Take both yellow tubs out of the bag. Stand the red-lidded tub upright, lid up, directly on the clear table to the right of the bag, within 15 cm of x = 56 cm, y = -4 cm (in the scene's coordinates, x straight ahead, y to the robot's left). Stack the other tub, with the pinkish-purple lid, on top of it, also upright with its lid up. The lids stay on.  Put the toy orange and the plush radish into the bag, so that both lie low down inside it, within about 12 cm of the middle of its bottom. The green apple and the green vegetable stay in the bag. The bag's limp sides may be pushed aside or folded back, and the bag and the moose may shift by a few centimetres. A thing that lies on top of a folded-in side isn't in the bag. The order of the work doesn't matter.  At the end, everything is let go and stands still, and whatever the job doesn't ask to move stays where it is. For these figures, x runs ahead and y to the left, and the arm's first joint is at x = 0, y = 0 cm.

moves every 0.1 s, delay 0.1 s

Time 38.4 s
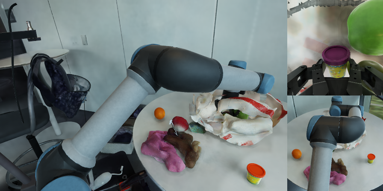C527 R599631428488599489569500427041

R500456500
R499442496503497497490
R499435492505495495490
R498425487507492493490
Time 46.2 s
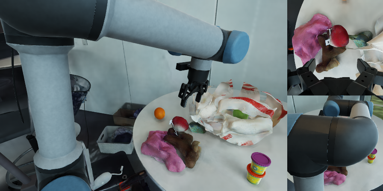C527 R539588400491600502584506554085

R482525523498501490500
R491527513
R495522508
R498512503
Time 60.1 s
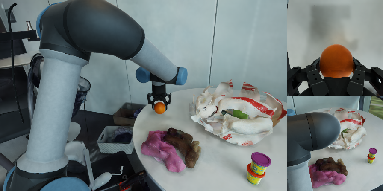C527 R514616448500600499597500477057

R537426489501513500490
R540427488501513499490
R552438483500515499490
R561449480500515499490
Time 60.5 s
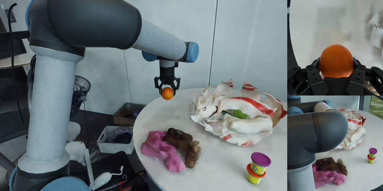C527 R528591443500600499592500461057

R572469476500516500490
R575483474501516500490
R578496473500516500490
R579499473500516500490
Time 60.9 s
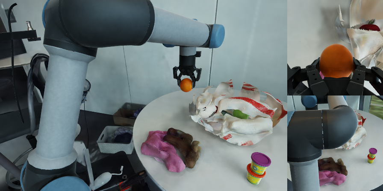C527 R554583434500600500583500444057

R578501474500515500490
R578503473500515500490
R569508476500512500490
R560512480500510500490
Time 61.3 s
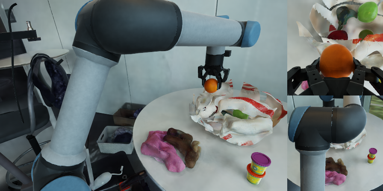C527 R582583425500600500571500430057

R540513486500506500490
R527511491500504500490
R512507496
R506504498
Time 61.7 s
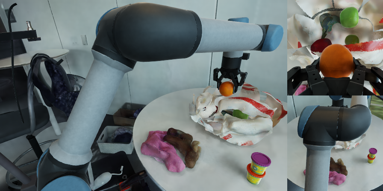C527 R593586421500600500567500426057

R502502500
R501502500
R502502500
R501502500
R501501500
hold
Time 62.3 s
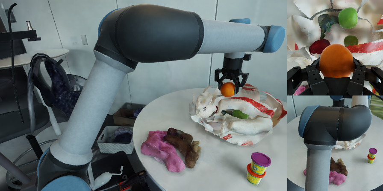C527 R593587421500600500567500426057

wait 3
R503509501500499500490
R506518503500497500490
R511534507500494500490
R514544509499492500490
R516553511499491500490
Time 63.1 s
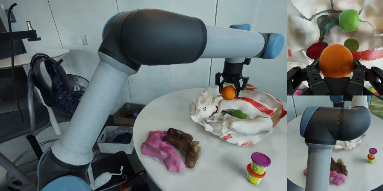C527 R596597423500600500571500430057

R516553511500491500490
R513547509500493500490
R509539507500495500490
R505529505500497500490
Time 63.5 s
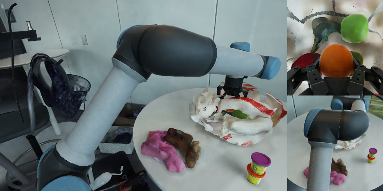C527 R601614426500600499577500436057

R503523504
R501520502
R500520501
R499521501
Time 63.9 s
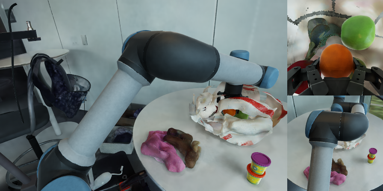C527 R602621427500600500578500437057

R499521500
R498520500
R498518500
R498512500
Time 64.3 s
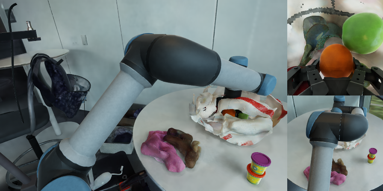C527 R603628427500600500578500438057

R499506500
R498502500
hold
hold
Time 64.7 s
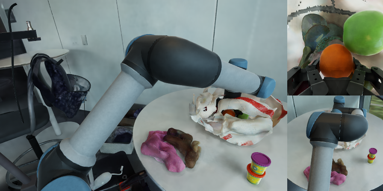C527 R602629427500600500578500438057

hold
hold
R499500501500499500516
R500500501500499500516
R500500501500499500516
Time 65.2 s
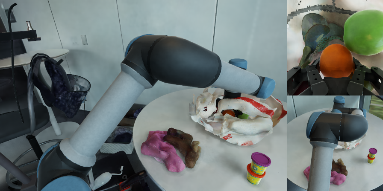C527 R602629427500600500579500438062

R500500500500500500511
hold
hold
hold
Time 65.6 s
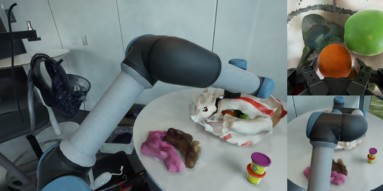C527 R602630427500600500579500438073

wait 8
R500490500
R500481500
R500467500
R501459501
R501443501
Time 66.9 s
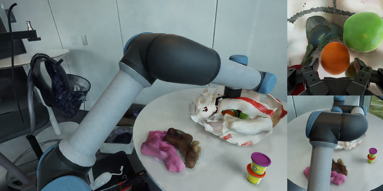C527 R602621427499600499579500438073

R501433501
R493424495
R486423489
R478431482
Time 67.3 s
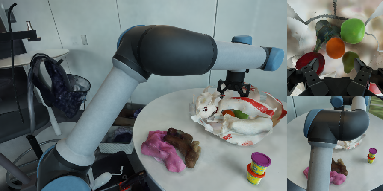C527 R600597426499600499579500438073

R476440479
R480459482
R486471487
R495487493
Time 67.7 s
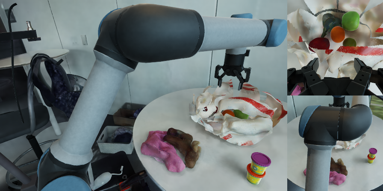C527 R593581420500600500579500438073

R498493496
R500498498
R500498498
R500498498
R500498499
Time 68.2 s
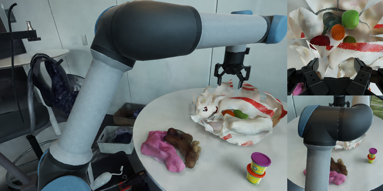C527 R592580419500600500579500438073

hold
hold
hold
hold
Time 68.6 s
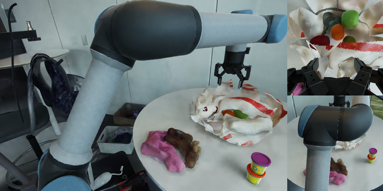C527 R592580419500600500579500438073

hold
hold
hold
hold
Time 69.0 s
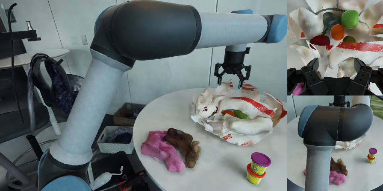C527 R592579419500600500579500438073

hold
hold
hold
hold
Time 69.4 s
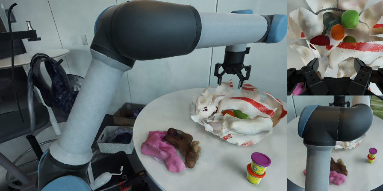C527 R592579419500600500579500438073

done
